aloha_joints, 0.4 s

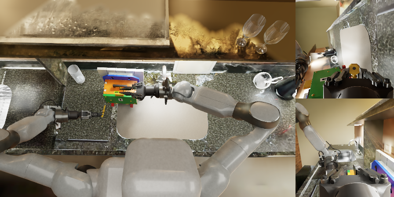R joints 37 41 -89 108 85 15 -28, 418 119 279, 3 99 -14, 100 -4 -1, 18. L joints -58 -19 143 -90 65 -25 -66, 342 254 94, 10 -95 -30, 9 31 -95, 27. Camera 50 -5 1217, 33 -1 -94, 1 -100 1
[-1.009, -0.334, 2.498, -1.575, 1.133, -0.436, -1.154, 0.30, 0.639, 0.713, -1.551, 1.880, 1.486, 0.265, -0.485, 0.20]

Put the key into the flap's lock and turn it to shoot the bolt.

[-0.842, -0.333, 2.434, -1.614, 1.079, -0.378, -1.304, 0.17, 0.639, 0.713, -1.551, 1.880, 1.486, 0.265, -0.485, 0.21]
